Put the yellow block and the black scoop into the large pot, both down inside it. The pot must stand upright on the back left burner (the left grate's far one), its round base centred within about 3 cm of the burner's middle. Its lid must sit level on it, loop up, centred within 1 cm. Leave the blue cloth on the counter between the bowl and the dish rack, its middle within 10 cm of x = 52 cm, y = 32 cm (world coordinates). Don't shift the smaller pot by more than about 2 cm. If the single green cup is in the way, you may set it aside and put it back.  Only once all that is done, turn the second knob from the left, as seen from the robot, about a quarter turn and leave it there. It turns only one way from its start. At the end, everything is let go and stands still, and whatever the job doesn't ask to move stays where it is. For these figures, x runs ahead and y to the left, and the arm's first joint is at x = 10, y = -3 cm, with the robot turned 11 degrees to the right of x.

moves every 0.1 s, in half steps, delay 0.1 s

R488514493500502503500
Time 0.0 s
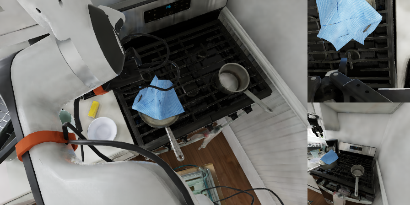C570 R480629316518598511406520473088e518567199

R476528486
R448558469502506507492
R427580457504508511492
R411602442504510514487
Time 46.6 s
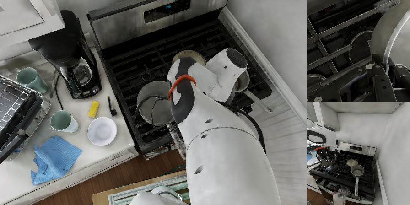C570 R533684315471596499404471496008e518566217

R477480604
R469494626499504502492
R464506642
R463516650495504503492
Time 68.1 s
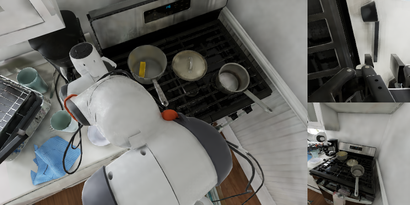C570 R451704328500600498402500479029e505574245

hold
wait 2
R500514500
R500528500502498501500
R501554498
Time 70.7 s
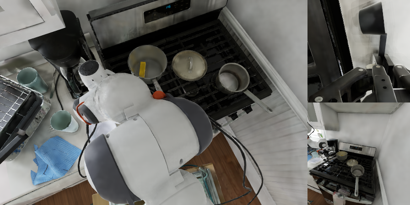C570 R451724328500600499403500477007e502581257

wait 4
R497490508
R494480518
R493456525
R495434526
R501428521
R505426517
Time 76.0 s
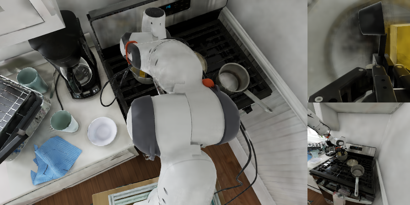C570 R501711372493600494401494514012e518590271

R506510515505502494512
R504510514503502492500
R504510511503502492500
R501510508
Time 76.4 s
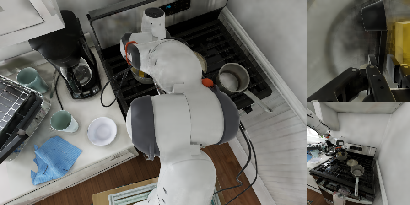C570 R501711373495600496401496514020e518590271

R499506507
R502502504
R502500504
R502498504
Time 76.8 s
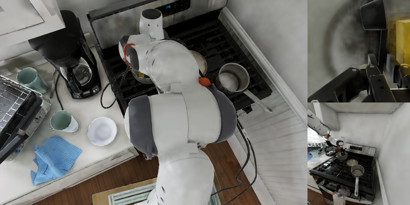C570 R501713374497600496401497514020e517590271

hold
hold
hold
hold
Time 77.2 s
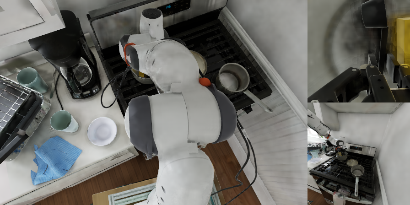C570 R501712375497600497401497515020e517590271

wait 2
R501480498
R501460498
R503420500
R504386495
R503352487
R503334480499496502500
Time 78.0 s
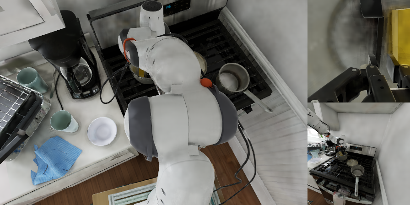C570 R502701377498600498401498515020e517588268

R496338466500492500511
R492350455501488498511
R490386451501484498513
R493414451501484498505
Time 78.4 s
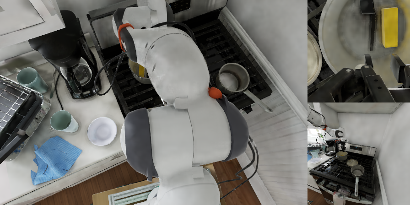C570 R502678376499600500401499512031e516581261

R498454458500486497500
R501480463498490499500
R502496468496492499500
R502500471496494499500
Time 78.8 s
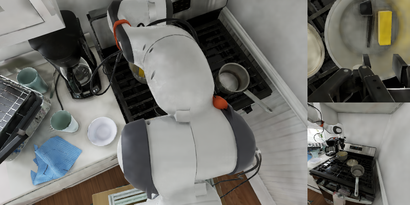C570 R501672374500600501400500510035e516578256

R501498473497494500500
R501496476497494500500
R500494477
R501494483
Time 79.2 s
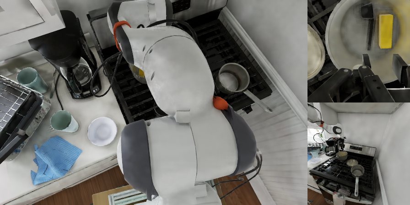C570 R501673372500600500400500507035e516578255

R499494489
R499498494
hold
hold
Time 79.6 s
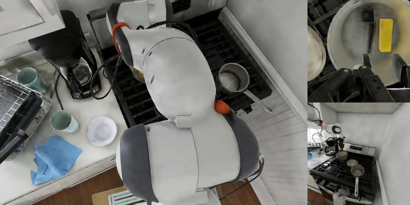C570 R501672370501600500400501507035e516577254

R499502504
R499502504
R496500505
R496500505
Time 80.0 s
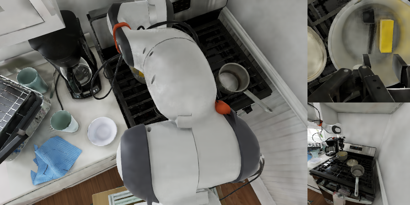C570 R502672370500600500400500507035e516577254

R496500505
R496500505
R499500504
R499500504
R520506511
R540510514
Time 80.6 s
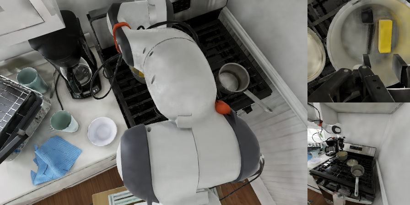C570 R502672370500600500400500507035e517577254

R580522525
R612532533
R639540541500500500507
R652546546503498500507
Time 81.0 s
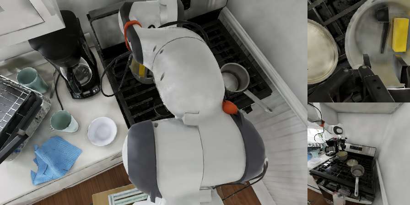C570 R516675371500600498400500507037e520578256

R656548547503496500508
R656548547
R645544546503494500500
R636542544503492500500
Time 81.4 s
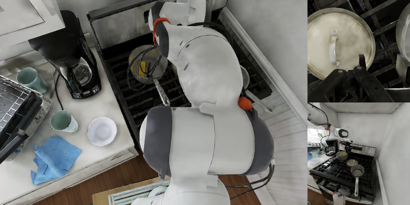C570 R541681375500600498400500505045e526582261

R606534540503492500500
R581528536503494500500
R544518532
R520508526
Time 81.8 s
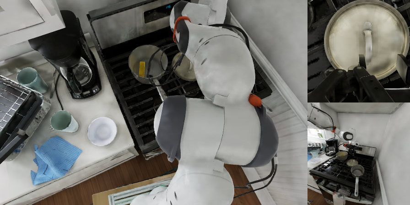C570 R556686378499600498400499502045e531586265

R504504521
R500502516
R500502513
R500502513
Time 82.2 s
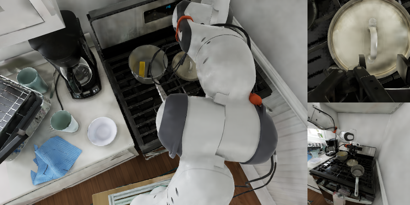C570 R556686379499600499400499502045e532588266

R500504510
R502504507
R502502504
R503500502
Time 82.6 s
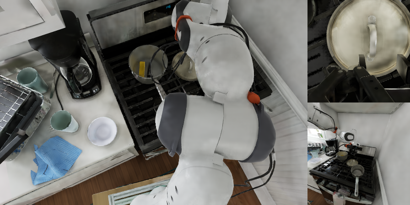C570 R556686380500600499400500502045e532588267

hold
hold
hold
hold
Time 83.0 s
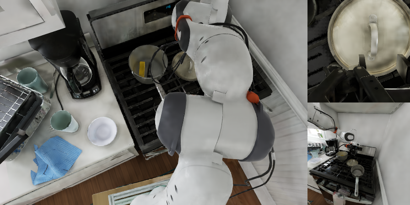C570 R556686381500600499400500502045e532589268

hold
R500520497
R500538497502498501500
R500572497
R501598496
R499600494
R499592494
